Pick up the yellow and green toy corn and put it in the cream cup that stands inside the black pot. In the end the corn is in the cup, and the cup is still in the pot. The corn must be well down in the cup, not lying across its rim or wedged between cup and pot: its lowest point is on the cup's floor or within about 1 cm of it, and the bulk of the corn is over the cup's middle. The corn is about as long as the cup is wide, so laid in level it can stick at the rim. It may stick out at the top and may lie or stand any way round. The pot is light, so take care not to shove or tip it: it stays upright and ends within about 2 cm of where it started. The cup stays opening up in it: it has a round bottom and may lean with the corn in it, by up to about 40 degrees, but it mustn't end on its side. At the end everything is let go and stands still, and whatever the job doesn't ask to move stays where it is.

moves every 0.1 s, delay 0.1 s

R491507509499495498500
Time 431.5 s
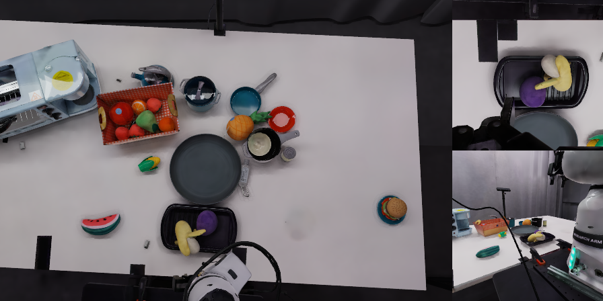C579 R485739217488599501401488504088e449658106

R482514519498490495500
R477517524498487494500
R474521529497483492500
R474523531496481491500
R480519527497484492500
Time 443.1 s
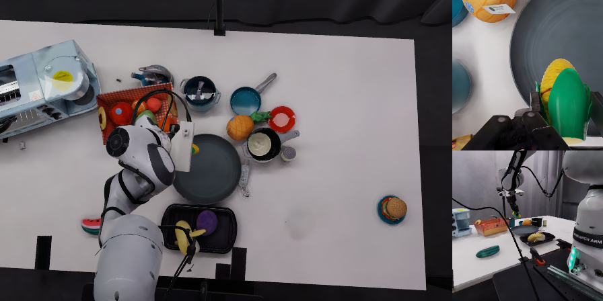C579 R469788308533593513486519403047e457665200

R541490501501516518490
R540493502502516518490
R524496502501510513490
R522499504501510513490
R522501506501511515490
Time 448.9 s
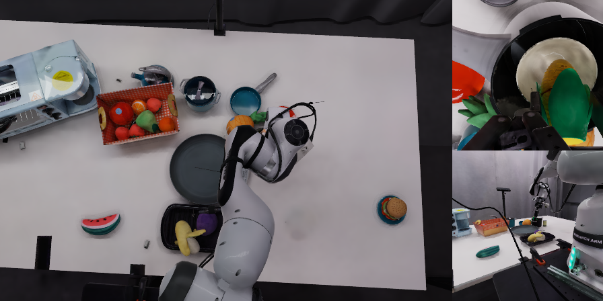C579 R526809319482597515427497431047e492695211

R504511505
R504510505
R504509505
R504509505
R504510505
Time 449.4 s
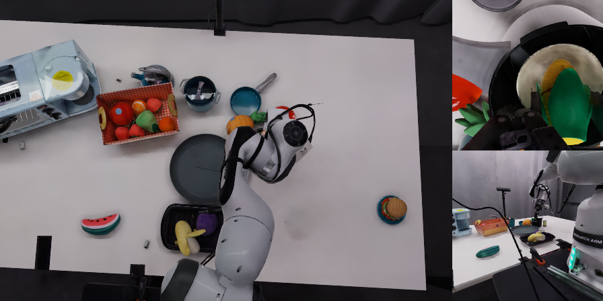C579 R526813319482597515427497431047e492697212

R504511504
R504509504
R504507504
R504504504
R504502505
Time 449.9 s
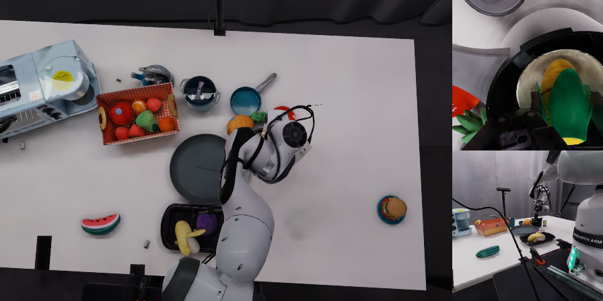C579 R526815319482597515427497431047e493699212

R504502504
R504502504
R503502503
R502502501
hold
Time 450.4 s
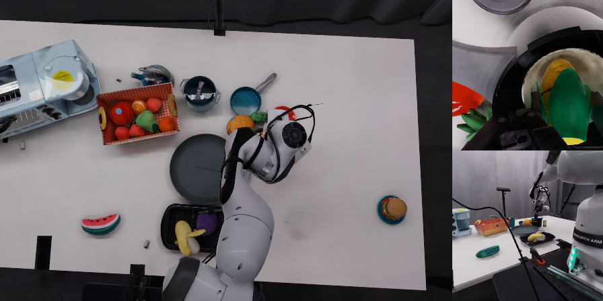C579 R527815320483597516427499431047e493699213

hold
hold
hold
hold
R499500500500501500514
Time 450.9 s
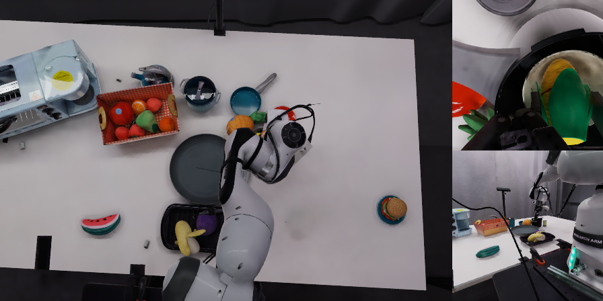C579 R528816320484597516428500431047e493699213

R499500500500501500510
R499500500500501500510
hold
hold
hold
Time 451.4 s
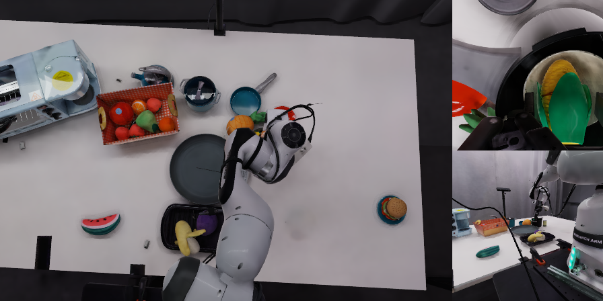C579 R528816320484597517428500431056e493699213

hold
hold
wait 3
R502486497
R504472494
R507451490
